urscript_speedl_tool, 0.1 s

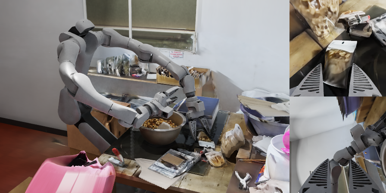R 174 565 1598, 66 -13 74, -11 96 27, 59. L 336 844 1627, 25 89 -38, -91 9 -40, 88. Camera 871, 0 34 94, 100 0 0

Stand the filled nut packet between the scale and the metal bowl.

speedl(in_tool([0.000, 0.000, 0.000, 0.00, 0.00, 0.00]), a=5) # right
rq_move(127) # right
speedl(in_tool([0.023, -0.009, 0.006, 0.03, 0.08, -0.28]), a=5) # left
rq_move(80) # left
